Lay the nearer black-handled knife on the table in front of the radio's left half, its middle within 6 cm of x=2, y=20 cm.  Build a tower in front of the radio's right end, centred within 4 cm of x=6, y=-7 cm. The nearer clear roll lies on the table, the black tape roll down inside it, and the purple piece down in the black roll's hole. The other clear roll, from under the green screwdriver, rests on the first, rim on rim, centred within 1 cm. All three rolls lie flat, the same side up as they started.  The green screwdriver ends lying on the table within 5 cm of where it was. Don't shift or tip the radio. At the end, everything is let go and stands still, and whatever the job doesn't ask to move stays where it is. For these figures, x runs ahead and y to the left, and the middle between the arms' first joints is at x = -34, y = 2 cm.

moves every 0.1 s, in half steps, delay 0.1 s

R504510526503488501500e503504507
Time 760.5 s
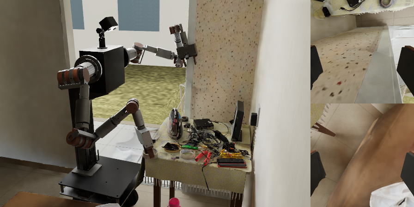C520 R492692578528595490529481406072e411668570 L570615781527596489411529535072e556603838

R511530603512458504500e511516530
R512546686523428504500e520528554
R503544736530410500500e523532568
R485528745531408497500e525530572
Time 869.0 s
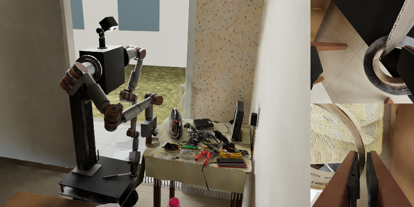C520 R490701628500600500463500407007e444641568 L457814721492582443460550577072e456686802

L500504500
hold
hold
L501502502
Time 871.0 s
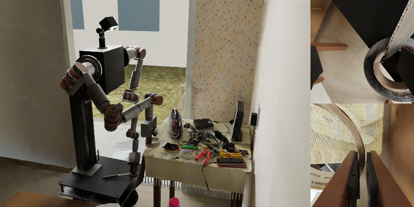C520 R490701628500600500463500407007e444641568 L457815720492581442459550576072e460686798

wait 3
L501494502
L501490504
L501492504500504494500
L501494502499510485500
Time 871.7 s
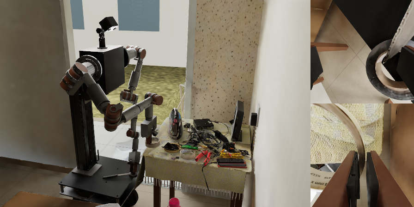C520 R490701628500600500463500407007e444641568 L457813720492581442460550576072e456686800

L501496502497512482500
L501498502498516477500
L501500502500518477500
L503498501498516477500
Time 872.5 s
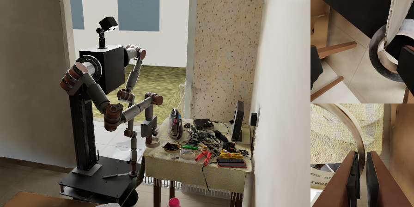C520 R490701628500600500463500407007e444641568 L458813721500580440486559579072e449685801

hold
L500502500500500500500
L500504500
hold
L500502500
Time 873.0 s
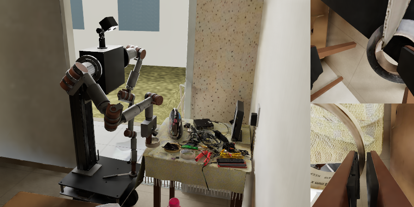C520 R490701628500600500463500407007e444641568 L458813721500580441486559580072e450685801

L500504500
hold
hold
L500502500
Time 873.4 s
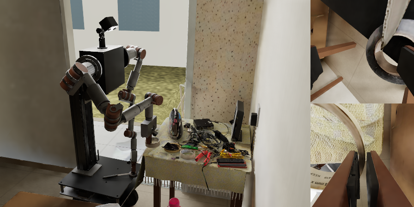C520 R490701628500600500463500407007e444641568 L458814721500580441486559580072e452685800

L500504500
hold
L500502500
L500504500
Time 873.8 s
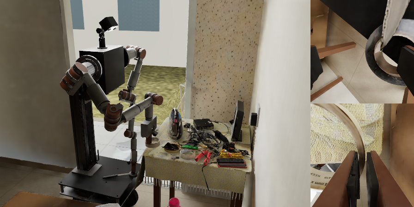C520 R490701628500600500463500407007e444641568 L457814721500580441486559580072e453685799

hold
L500500500
L500500500500500500500
hold
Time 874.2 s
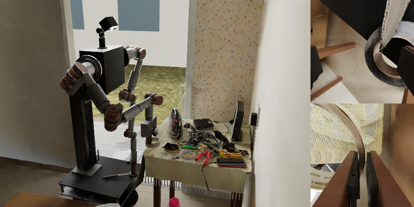C520 R490701628500600500463500407007e444641568 L457814721500580440485559579072e453685798

hold
hold
hold
L501492502
L501486504
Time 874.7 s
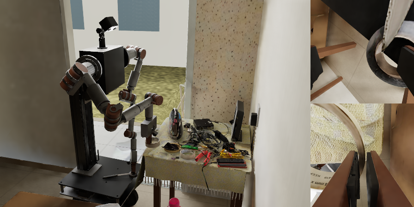C520 R490701628500600500463500407007e444641568 L457814721500580440485559579072e452685799

L502492506501490508500
L503500501502480516500
L506502500502484512500
L507500497502486510500
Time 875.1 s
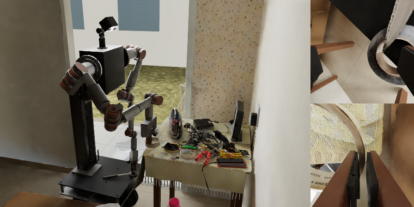C520 R490701628500600500463500407007e444641568 L458813722499581441474557578072e448685802

L504500499502484512500
L504502499502484512500
L504502499502488510500
L504500499502488510500
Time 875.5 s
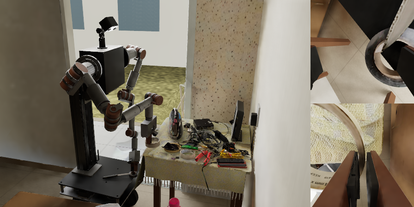C520 R490701628500600500463500407007e444641568 L459813722498581442460553575072e449685801

L504500499502484512500
L504502499502484512500
L504502499503488507500
L504500499502488510500
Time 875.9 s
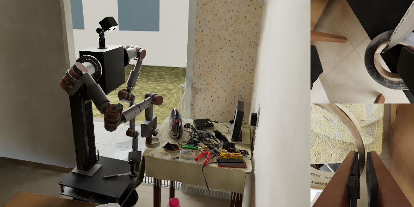C520 R490701628500600500463500407007e444641568 L459813722498582443448548571072e450685800

L504500499502486512500
L504502499502484512500
L504502499502488510500
L502500499501496504500
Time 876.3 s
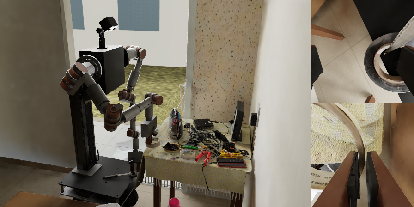C520 R490701628500600500463500407007e444641568 L460813721496583444436542565072e452685800

hold
hold
hold
hold
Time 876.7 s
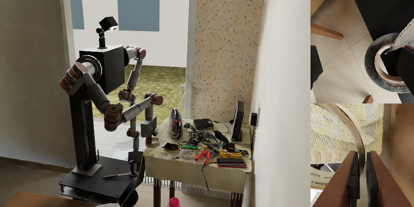C520 R490701628500600500463500407007e444641568 L460813721496583444436541565072e452685800

L500502500
L500504500
L500506500
L502506499
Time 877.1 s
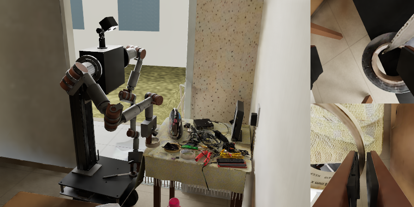C520 R490701628500600500463500407007e444641568 L460814722496583444435540565072e453685799

hold
L502502499
L500504500
hold
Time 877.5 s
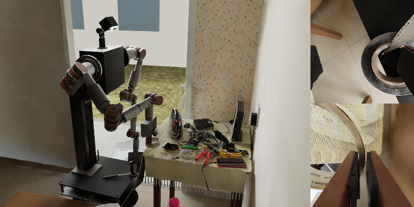C520 R490701628500600500463500407007e444641568 L460815721496583444435540565072e455685798

L502502499
L502504499
hold
L500502500
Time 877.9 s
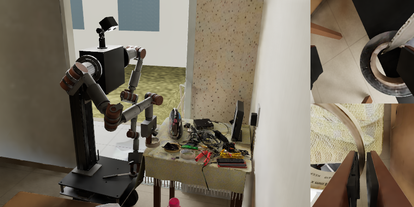C520 R490701628500600500463500407007e444641568 L460816722496583444435540565072e457685796

L500504500
hold
L502502499
L500504500
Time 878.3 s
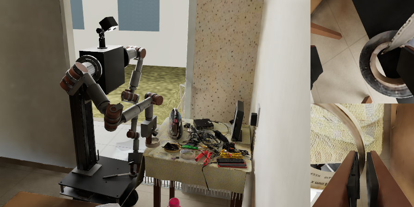C520 R490701628500600500463500407006e444641568 L460816722496583444435540565072e459684795

L501502502
L500500500500500500500
L500500500500500500500
hold
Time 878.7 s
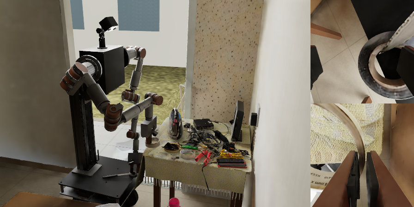C520 R490701628500600500463500407006e444641568 L460816721496583444435540565072e461684793

hold
hold
hold
L501500502
L500498504
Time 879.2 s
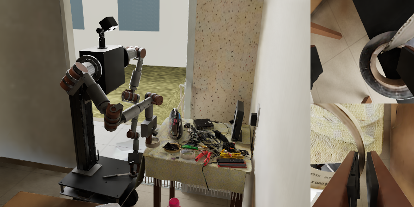C520 R490701628500600500463500407006e444641568 L460816721496583444435540564072e460684794

L498498507
L498500507
L498500507
L498500507
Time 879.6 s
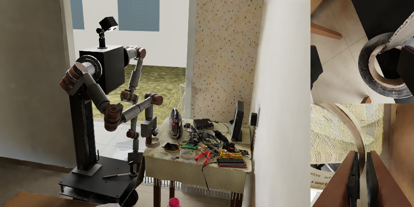C520 R490701628500600500463500407006e444641568 L460816722496583444434540564072e457685797

L499500509
L498500507
L499500509
L498500507
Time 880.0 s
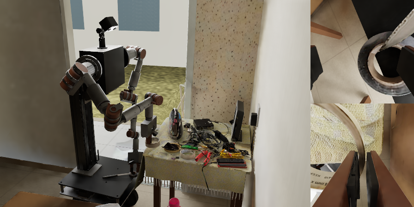C520 R490701628500600500463500407006e444641568 L460816723496582444434540563072e456685799

L498500507
L499500509
L499500509
L499500509
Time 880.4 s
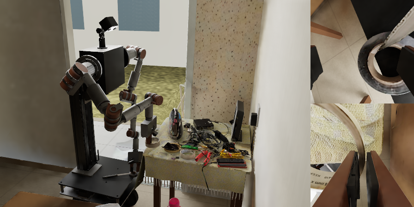C520 R490701628500600500463500407006e444641568 L460815724496582443434541563072e454686801

L497500510
L497500510
L499500509
L499500509
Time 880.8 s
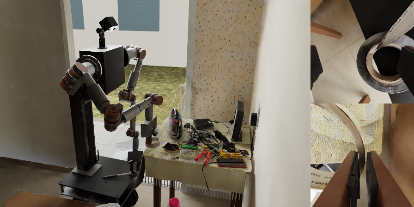C520 R490701628500600500463500407006e444641568 L459815725497582443434541563072e453686803

L498502507
L498502505
L500500504
L500500506
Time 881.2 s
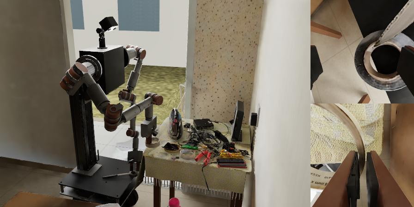C520 R490701628500600500463500407006e444641568 L459815726497582443434541563072e452687805

L498500507
L498500507
L498502507
L498500507
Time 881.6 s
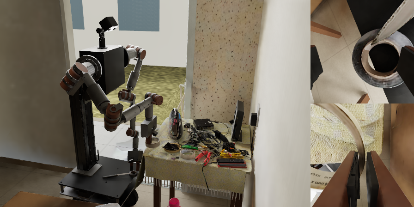C520 R490701628500600500463500407006e444641568 L459815727497582443434541563072e451687806

L498500507
L498502507
L500500506
L500500506
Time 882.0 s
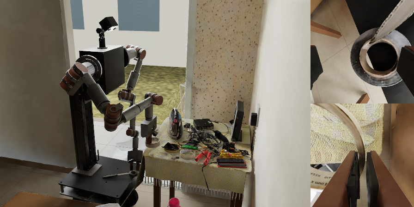C520 R490701628500600500463500407006e444641568 L459815728497582443435541564072e451687807

L498500507
L500500504
hold
hold
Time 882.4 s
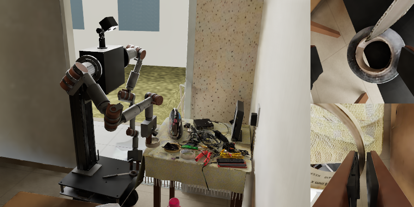C520 R490701628500600500463500407006e444641568 L458815729496583444434541564072e450687808

hold
hold
L501492502
L501484504
L499488498500510494500
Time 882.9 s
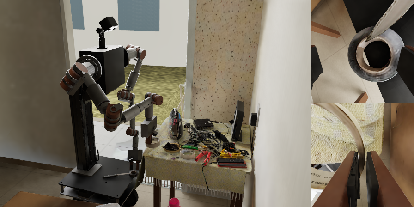C520 R490701628500600500463500407006e444641568 L458815729496583444434540564072e449687809

L498496490500518487500
L500498489500514489500
L498498490501514491500
L500498489498516490500
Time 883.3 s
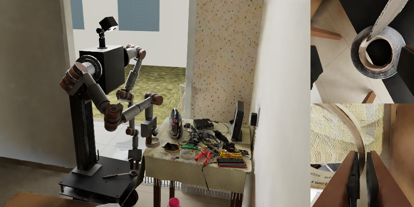C520 R490701628500600500463500407006e444641568 L458813729496583445445544571072e447687809

L500498489498514490500
L501500491501512491500
L502500495501512491500
L501498491499510492500
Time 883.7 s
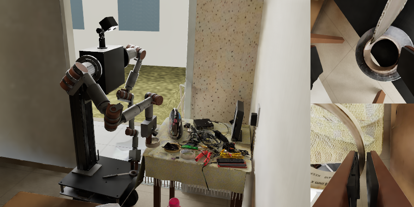C520 R490701628500600500463500407006e444641568 L458813727496583445457548576072e447686807

L500500494500508494500
L500500494500510494500e509502501
L500500494500508494500e509502501
L498498494500508494500
